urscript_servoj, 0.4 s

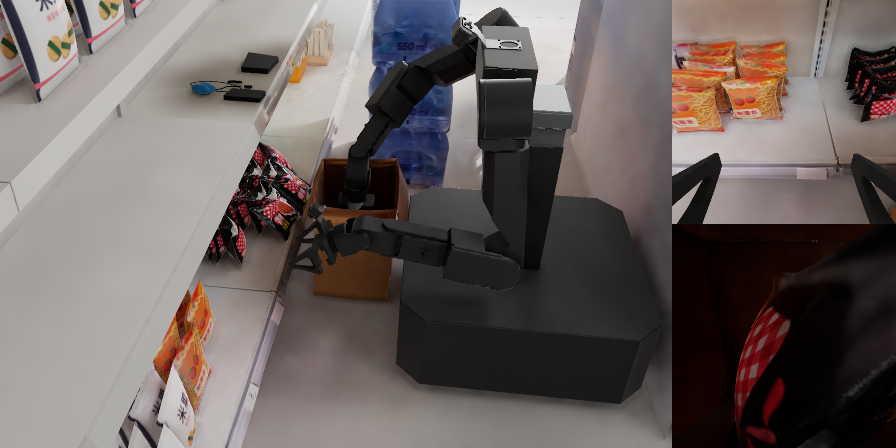R joints -46 32 95 -75 -34 28 49, 346 -169 176, 2 2 -100, 100 1 2, 44. L joints -5 -4 2 104 4 -1 -33, 437 232 363, 91 1 -41, 0 -100 -1, 100. Camera 155 1563 1371, 12 -82 -56, -99 -14 0
servoj([-0.8036, 0.5662, 1.6526, -1.3154, -0.5906, 0.4847, 0.8559]) # right
rq_move(143) # right
servoj([-0.0871, -0.0772, 0.0272, 1.8162, 0.0675, -0.0118, -0.5776]) # left
rq_move(1) # left

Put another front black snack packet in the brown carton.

servoj([-0.7418, 0.4788, 1.6881, -1.1044, -0.5148, 0.4856, 0.7161]) # right
rq_move(149) # right
servoj([-0.0863, -0.0794, 0.0290, 1.8214, 0.0701, -0.0127, -0.5839]) # left
